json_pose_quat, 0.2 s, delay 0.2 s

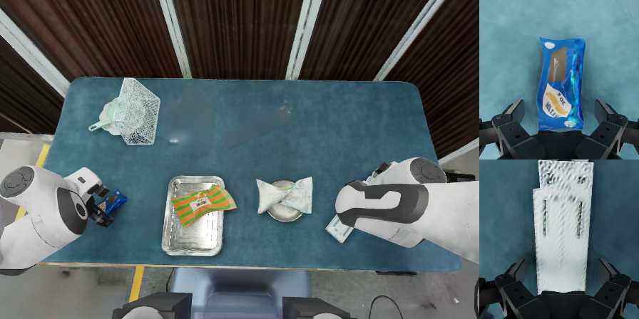R 370 -373 22, 0 -1 -100, -65 -76 0, 85. L 326 431 19, -1 0 -100, -59 -81 1, 85. Camera 198 -11 831, 36 2 -93, 3 -100 0
{"right": {"position": [0.370, -0.373, 0.022], "rotation": [0.003, 0.938, -0.347, 0.001], "gripper": 0.085}, "left": {"position": [0.326, 0.431, 0.019], "rotation": [0.003, 0.950, -0.312, -0.002], "gripper": 0.085}}

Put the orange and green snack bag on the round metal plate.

{"right": {"position": [0.370, -0.368, 0.063]}, "left": {"position": [0.326, 0.431, 0.060]}}
